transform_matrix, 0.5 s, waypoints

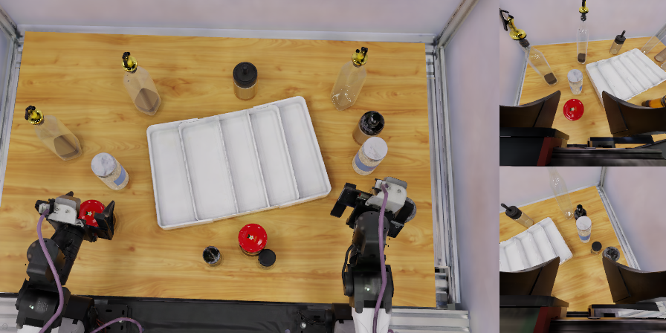R 270 -336 246, 86 -21 -46, -27 -96 -7, 90. L 248 260 238, 95 -19 -25, -19 -98 4, 90. Camera 17 -92 1465, 25 1 -97, 3 -100 0
right matrix: 0.429 -0.274 0.861 0.270 -0.191 -0.959 -0.211 -0.336 0.883 -0.074 -0.463 0.246; gripper: 0.090
left matrix: 0.250 -0.188 0.950 0.248 -0.008 -0.981 -0.192 0.260 0.968 0.040 -0.247 0.238; gripper: 0.090

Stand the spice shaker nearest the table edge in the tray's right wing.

right matrix: 0.629 0.303 0.716 0.187 0.228 -0.952 0.203 -0.231 0.743 0.035 -0.668 0.192; gripper: 0.065
left matrix: 0.708 -0.111 0.698 0.296 -0.078 -0.994 -0.079 0.272 0.702 0.002 -0.712 0.196; gripper: 0.082
